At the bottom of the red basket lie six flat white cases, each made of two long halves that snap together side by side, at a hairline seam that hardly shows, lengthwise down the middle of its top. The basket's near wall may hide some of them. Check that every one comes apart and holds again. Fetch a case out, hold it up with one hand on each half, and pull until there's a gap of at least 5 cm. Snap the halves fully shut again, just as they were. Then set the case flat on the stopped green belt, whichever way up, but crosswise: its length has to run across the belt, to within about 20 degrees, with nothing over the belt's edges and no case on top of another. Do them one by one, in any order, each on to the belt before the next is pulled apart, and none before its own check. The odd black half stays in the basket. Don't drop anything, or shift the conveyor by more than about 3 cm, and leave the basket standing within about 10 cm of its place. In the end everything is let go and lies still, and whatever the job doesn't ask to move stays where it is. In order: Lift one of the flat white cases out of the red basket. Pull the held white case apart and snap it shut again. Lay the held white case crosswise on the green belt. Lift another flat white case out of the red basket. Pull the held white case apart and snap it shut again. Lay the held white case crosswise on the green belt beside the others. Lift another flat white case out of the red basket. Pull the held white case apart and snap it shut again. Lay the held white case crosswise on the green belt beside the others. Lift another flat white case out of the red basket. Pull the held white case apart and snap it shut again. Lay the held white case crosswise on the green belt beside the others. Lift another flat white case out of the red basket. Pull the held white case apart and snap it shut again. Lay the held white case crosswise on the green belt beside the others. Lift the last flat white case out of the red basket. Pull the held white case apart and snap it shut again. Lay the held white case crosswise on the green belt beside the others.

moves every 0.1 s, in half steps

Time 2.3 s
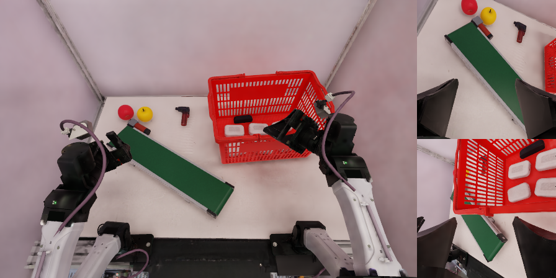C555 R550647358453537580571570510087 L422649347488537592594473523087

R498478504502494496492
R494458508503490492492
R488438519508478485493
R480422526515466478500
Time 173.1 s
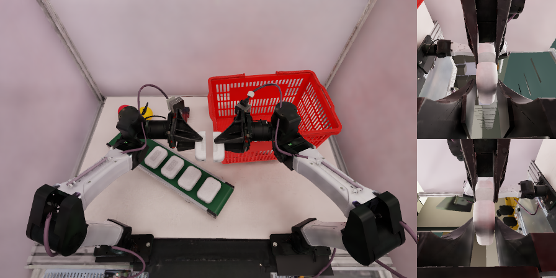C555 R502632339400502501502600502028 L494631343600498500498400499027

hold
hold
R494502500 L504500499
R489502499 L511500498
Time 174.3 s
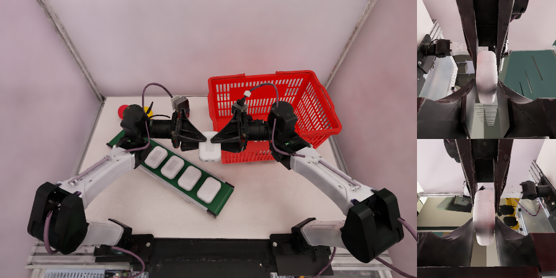C555 R500631339400501501501600502027 L497630342600498498498400497027

R477506502 L519504507497494500490
R483506502 L514506506497494500490
R489506502 L508506506497494500490
R494506503 L503506506497494500490
R496506501 L500506506497494500490
R496506501 L501506504497494500490
R496506501 L501506504497494500490
R496506501 L501506504497494500490
R496506501 L501506504497494500490
R496506501 L501506504497494500490
R496506501 L501506504497494500490
R496506501 L501506504
R496506501 L501506504
R496506501 L503506506
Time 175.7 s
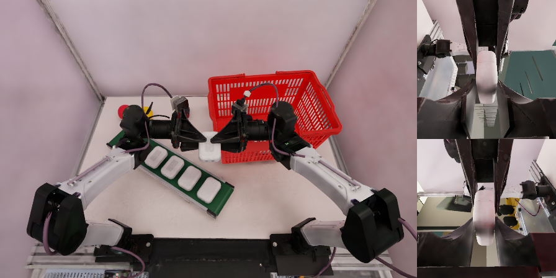C555 R500631339400501500501600502027 L497630342600498499498400497027

R497506503 L503506506
R497506503 L504506507
R497506503 L504506507
R498506504 L502506509
R498506504 L504506507497498500527
R497506503 L504504507497498500527
R497506503 L504504507497498500525
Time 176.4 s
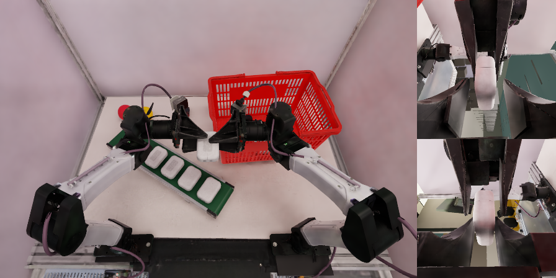C555 R498631339400502502502600502028 L498630343600497503497400498052

R506504500 L497506497
R510502499 L496506493499508501500
R509502495 L493506490499508501500
R509502495 L495502488501508501500
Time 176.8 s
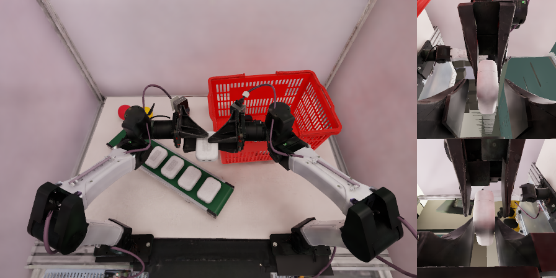C555 R498632339400502503502600501028 L498631344600498504498400499053

R509502498500498494490 L491500487501506499518
R510502499500498492490 L489496488504504496518
R508500500501498483490 L483494491510496502528
R508490500505500479490 L478486490514488509517
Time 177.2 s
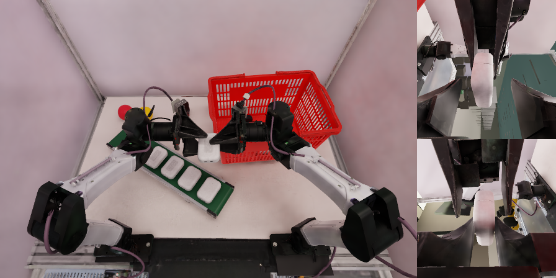C555 R499634340400507503507600499027 L498633342600499501499400500079

R507482502508500476490 L477478489520482519512
R508492500507500475490 L477470486525476528500
R508504503501500475490 L483466491526470535500
R508512506500502473490 L486478494525466542500
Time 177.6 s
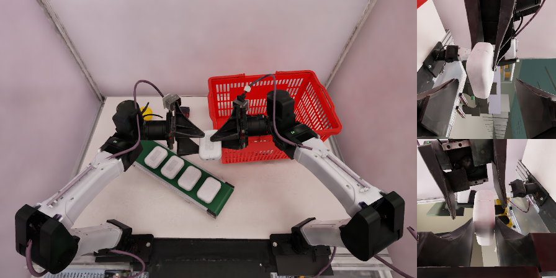C555 R500631340401515502515599503027 L495628340599506509507401491086

R508512509498502474490 L490496495519464548500
R508508506500502476490 L493506490514464552500
R508504503503502479490 L492508491514462555500
R508504503503502479490 L489504491516462553500
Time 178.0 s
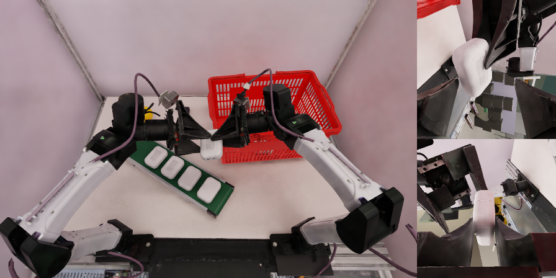C555 R501632341404527503527596501027 L497626338593527526531406486086

R508502503503502479490 L486500491518460553500
R508500503503502479490 L483498493519460551500
R508500503503502479490 L485502498517458552500
R508500500503500479490 L486506505517456552500
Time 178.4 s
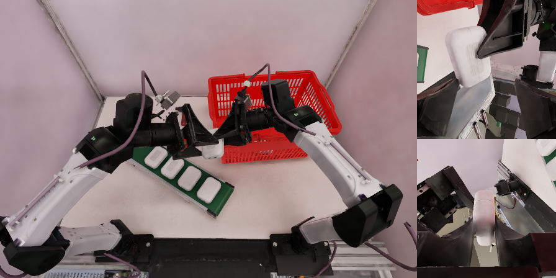C555 R502632342407536504536593501028 L498624334581543540552416485086

R508500500504500478490 L488516511516454553500
R508500500503500476490 L488520514517454552500
R508502500503500476490 L488524516516454548500
R509502498501500475490 L486522521514454539500
